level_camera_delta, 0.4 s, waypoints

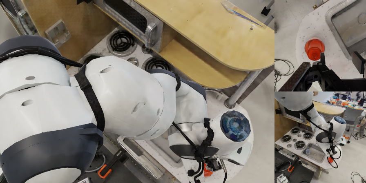R 205 921 194, -2 100 4, -32 -5 95, 53. Camera 1062, 0 91 40, 100 0 0

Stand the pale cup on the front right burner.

R445510542501481500501
